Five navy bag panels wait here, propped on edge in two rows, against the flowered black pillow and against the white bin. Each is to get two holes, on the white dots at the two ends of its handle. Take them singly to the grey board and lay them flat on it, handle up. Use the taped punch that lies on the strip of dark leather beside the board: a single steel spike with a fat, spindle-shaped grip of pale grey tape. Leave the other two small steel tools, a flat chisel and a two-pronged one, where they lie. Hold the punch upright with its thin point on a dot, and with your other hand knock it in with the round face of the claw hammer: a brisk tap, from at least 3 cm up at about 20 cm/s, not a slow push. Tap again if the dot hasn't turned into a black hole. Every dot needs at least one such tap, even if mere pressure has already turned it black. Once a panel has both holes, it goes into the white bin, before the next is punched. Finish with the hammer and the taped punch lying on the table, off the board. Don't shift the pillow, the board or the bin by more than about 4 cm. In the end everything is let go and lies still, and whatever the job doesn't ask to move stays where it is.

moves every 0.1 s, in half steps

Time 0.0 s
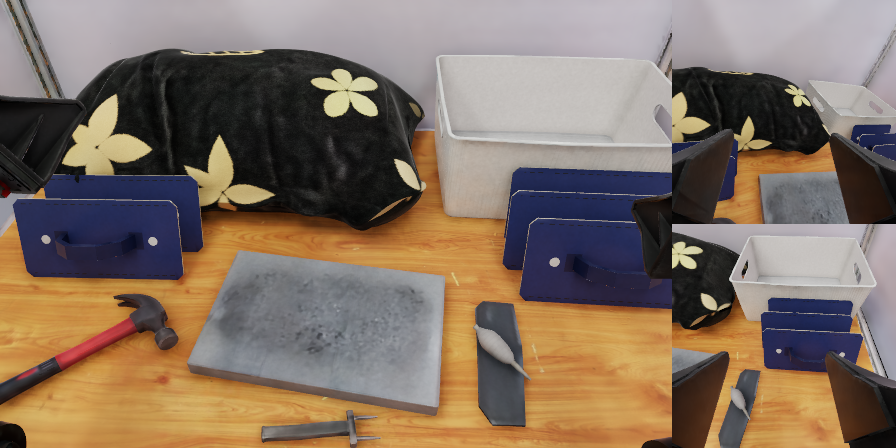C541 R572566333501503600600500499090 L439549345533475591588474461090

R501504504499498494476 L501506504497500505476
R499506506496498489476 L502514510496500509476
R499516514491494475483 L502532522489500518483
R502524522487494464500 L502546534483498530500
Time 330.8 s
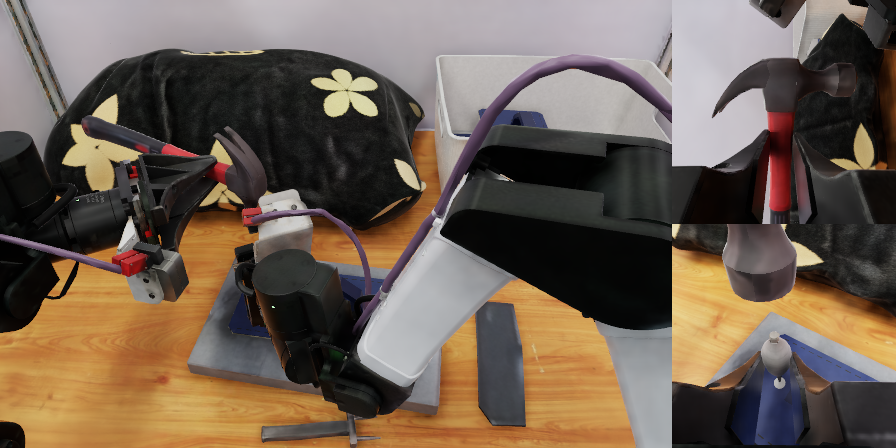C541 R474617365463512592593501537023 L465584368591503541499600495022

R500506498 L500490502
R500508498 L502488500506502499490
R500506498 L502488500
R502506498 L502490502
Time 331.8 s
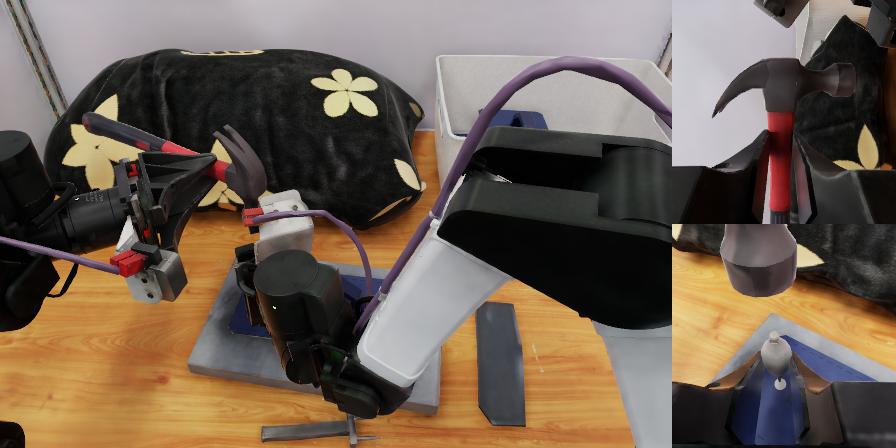C541 R474617365463511592593502537023 L466583368592501540500600497022

R504506497 L500496502
R502506498
R502506498
R502506498
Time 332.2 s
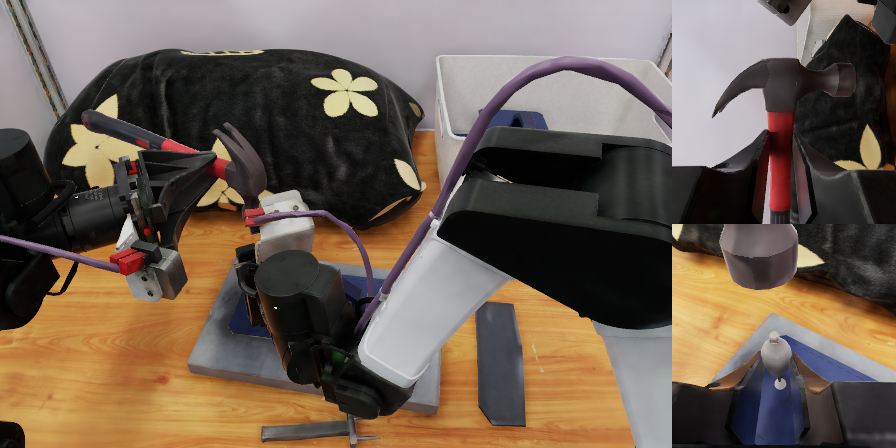C541 R474617365462511592593502538023 L466582368592501540500600498022

R502506498
R502506498
R502506498
R502506498
R502506498
R502506498
R502506498
R502506498
R502504500 L500520502
R502506500 L501540504
R502506500 L501568504
R500504498 L500594498
R502504500 L498606488
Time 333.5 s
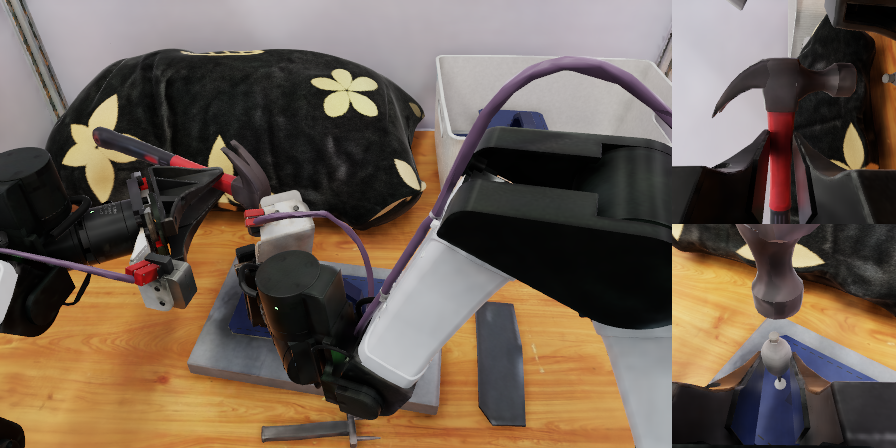C541 R474617365462511592593502538023 L466592371591503541499600494022

R502504500 L497542484
R502504500 L497470482512500498490
R500504498 L496452478
R500504500 L497458482
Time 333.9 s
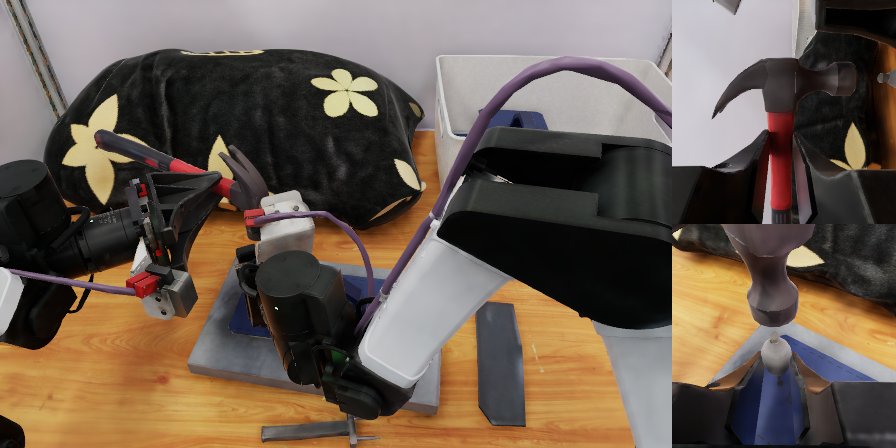C541 R474617365462511592593502538024 L465588370591499541501600501022

R502486500 L501454492
R502466500 L500452500488500502490
R500468500 L502466498486502503490
R500468500 L499482496490500502490
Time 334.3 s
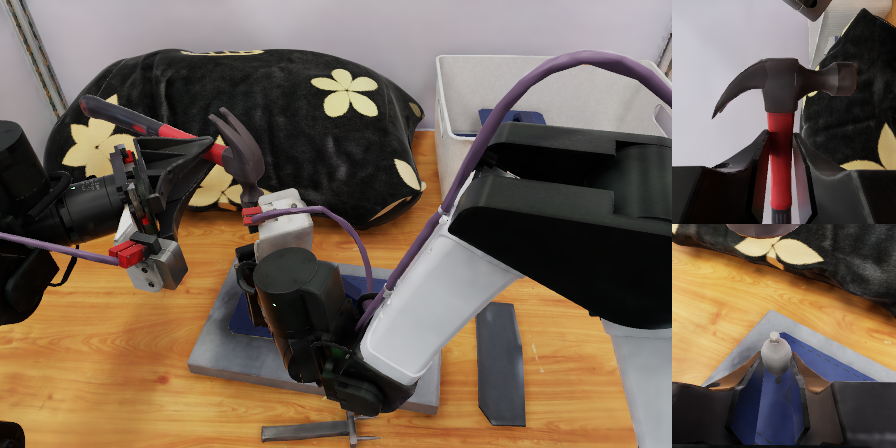C541 R474617365462514592592500538024 L465577369591497541501600504022

R498468502 L502518498486502503490
R496468503503502506490 L502538498482502503490
R496468503503502506490 L500530498488500502490
R496468503503502506490 L502522498492500501490
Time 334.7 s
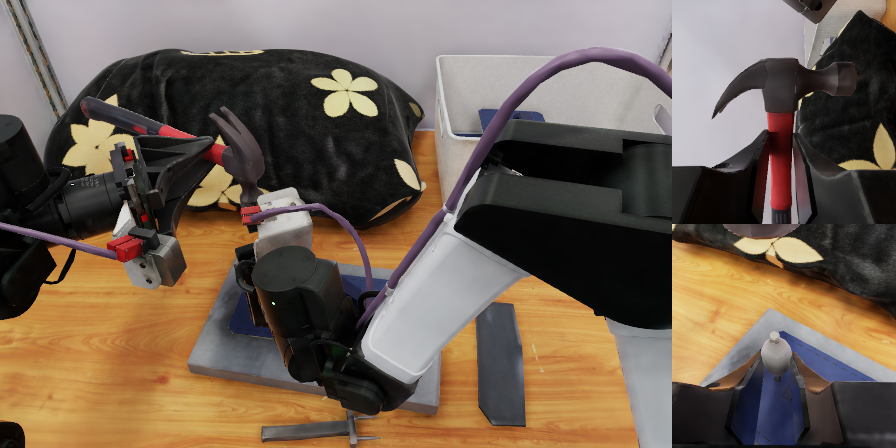C541 R475617364462515591592499538024 L465578369591500541500600500022

R497468505503502506490 L502518498
R495470505503502507490 L500516498
R493470505504502509490 L500514498
R493470505504502511490 L500514498
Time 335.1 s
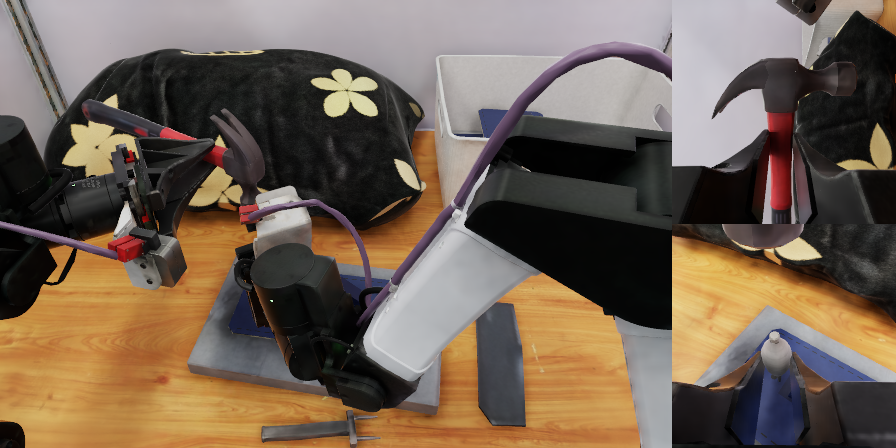C541 R475618364463516591592497538024 L465579369591500541500600499022

R491470508504502511490 L499510496
R491470508504502511490 L499508496
R491472506504500511490 L500504498
R493476503504500511490
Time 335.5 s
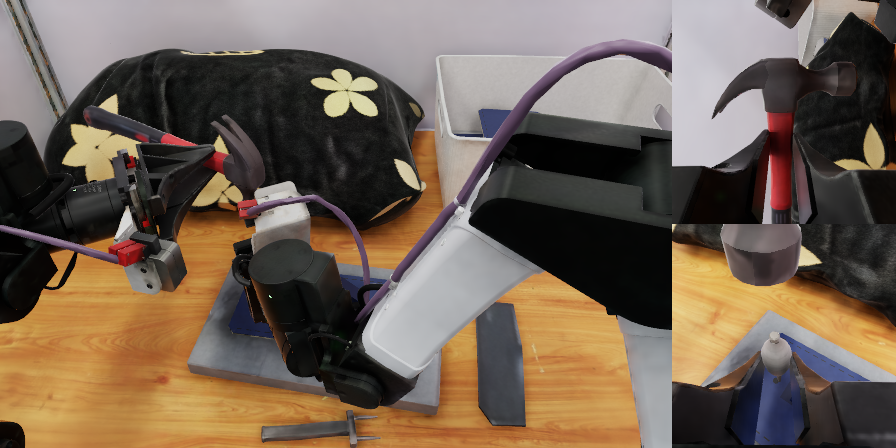C541 R475616365463515592592498538024 L465581369591501541500600497022

R496484501504500509490
R496490501503500507490
R496494501
hold
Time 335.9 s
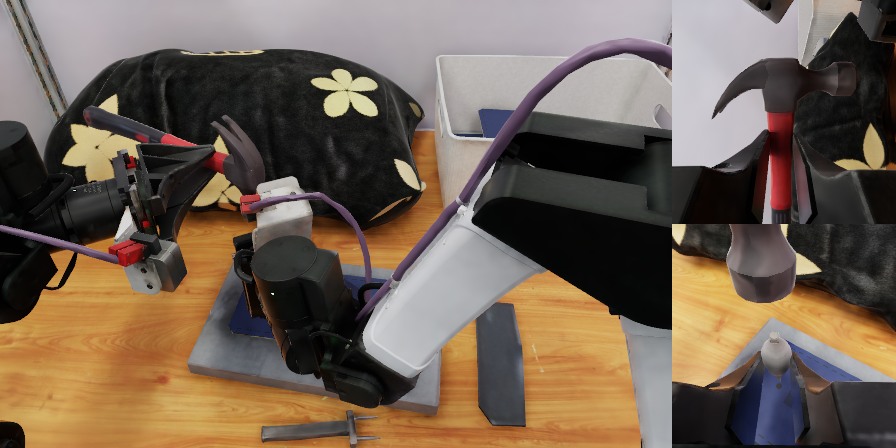C541 R474613365462512592593501538024 L465581369591501541500600497022

hold
R500506500
R502508500
R502508500
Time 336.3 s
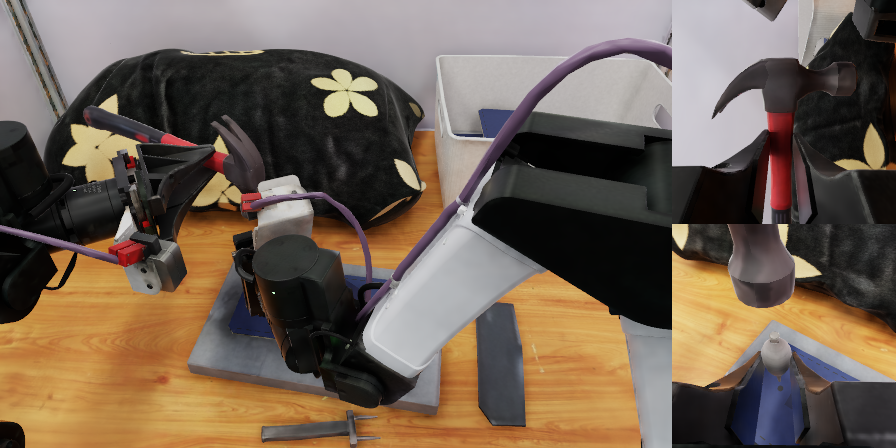C541 R474613365462511592593502538024 L465581369591501541500600497022

R502508500
R502508498
R502508498
R502508498
R503504495 L490498502
R504500491497500496490 L482498503
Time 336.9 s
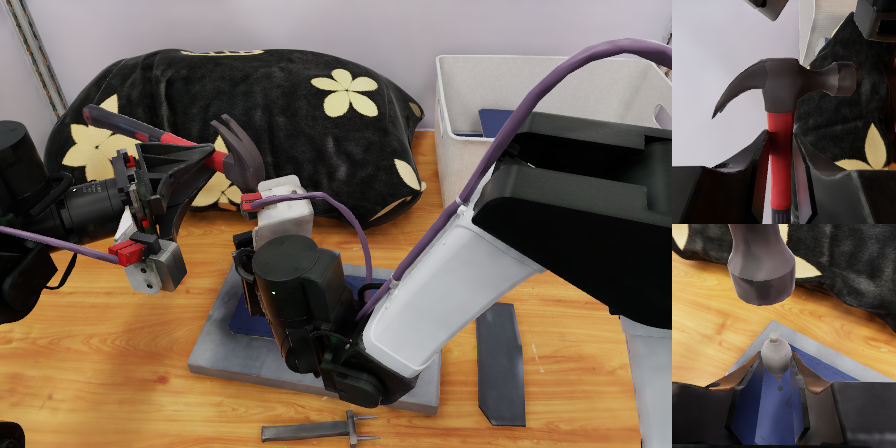C541 R474613365462511592593502538023 L465580369591501541500600498022

R510490478495500495490 L461494507
R514478467493498493490 L443490509
R518464454491498494490 L439492501490500500490
R524456445491498494490 L448494493482498499490
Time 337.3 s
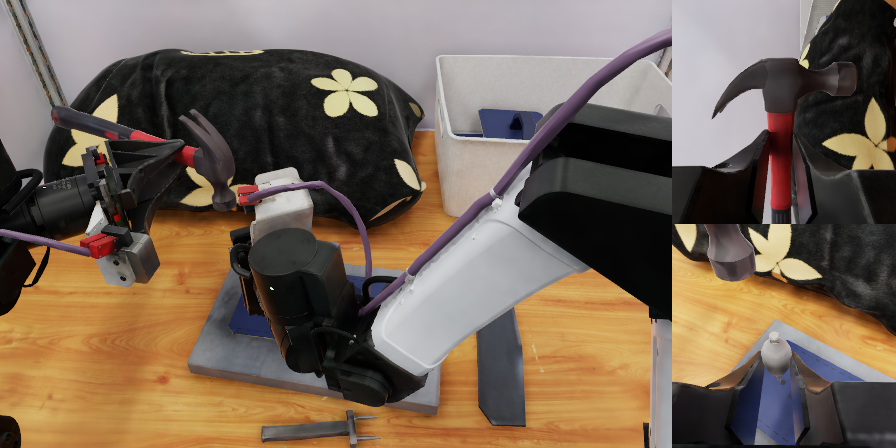C541 R474607361461512591592502539023 L455581372589502546500600496022

R535470447488498488490 L468502480469496498490
R543488449483498483490 L479504473461492497490
R557510459478498478490 L481510475454486494490
R567526467473498475490 L478518480448480495490
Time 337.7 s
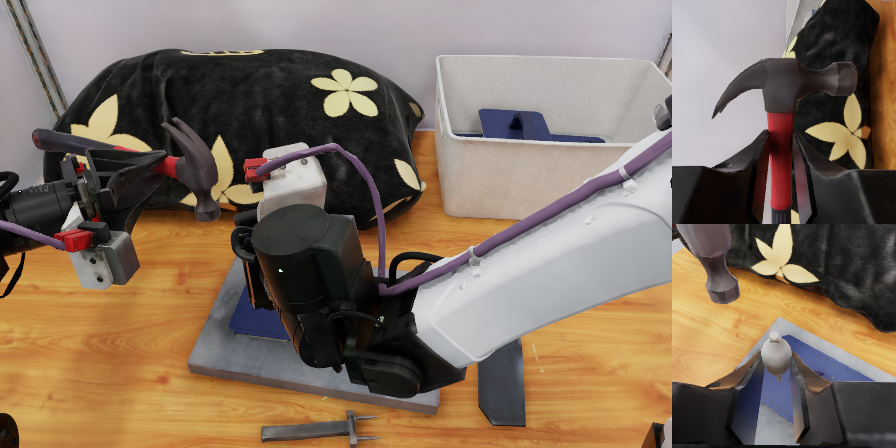C541 R478599355460517590592503540023 L452582368586507550502598482022

R578542471470496471490 L471526485442474495490
R583552474466492468490 L469528485440472495490
R587558478463490466490 L466526484440472495490
R590558481461490467490 L468526480442472495490
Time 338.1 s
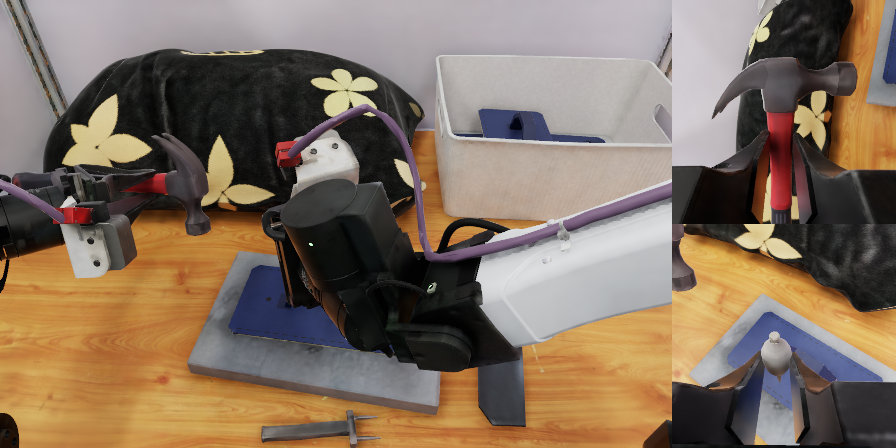C541 R488599353461531587591500541023 L448587366579520558507591459022

R589560475462488469490 L467524478442472495490
R588562471460488469490 L471522475444472494490
R588564467459488467490 L471518473444472494490
R588560467457488467490 L472516471446472494490
